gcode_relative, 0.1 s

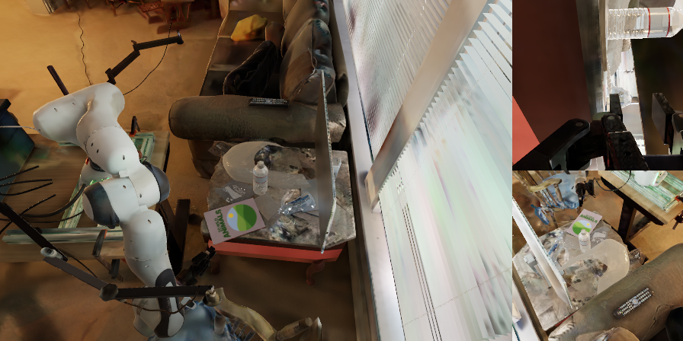R 350 -245 27, 62 78 -1, 1 1 100, 29. Camera 508 -715 1112, 2 63 -78, 100 -3 0

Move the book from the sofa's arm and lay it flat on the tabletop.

G91 G1 X0.3 Y0.0 Z-0.1 A0.0 B0.0 C0.0 S29.1
